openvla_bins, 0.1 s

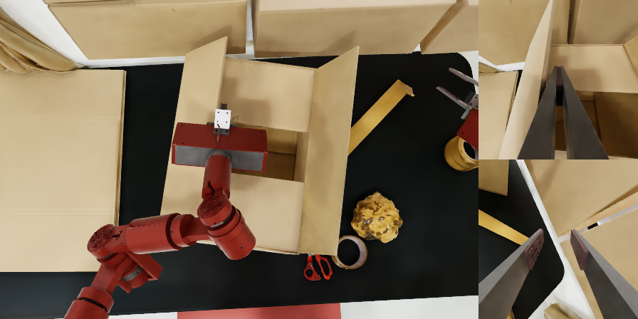R 472 -175 1036, -46 -59 66, 38 -81 -45, 39. L -32 -98 931, 2 -57 82, 100 8 4, 0. Camera 1221, 0 -20 -98

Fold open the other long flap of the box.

128 128 128 128 128 128 107 124 126 125 128 128 128 0
